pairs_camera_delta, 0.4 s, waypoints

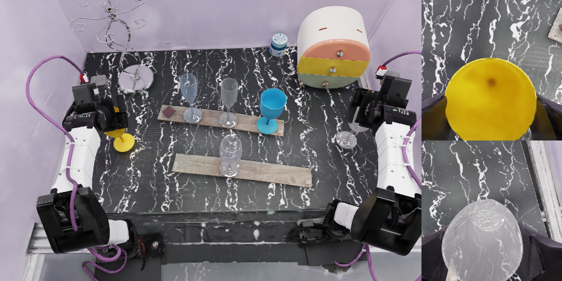R 454 -67 916, 22 -23 95, 96 24 -16, 68. L -312 -58 958, -9 -24 97, 98 -17 5, 79. Camera 962, -3 -47 -88

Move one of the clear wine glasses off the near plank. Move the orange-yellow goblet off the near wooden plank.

R: position x=+11 y=+0 z=+18 rotation rx=+2.3 ry=+1.6 rz=+1.2 grip=-12 | L: position x=-6 y=-4 z=+6 rotation rx=+1.2 ry=-1.2 rz=-1.0 grip=-12
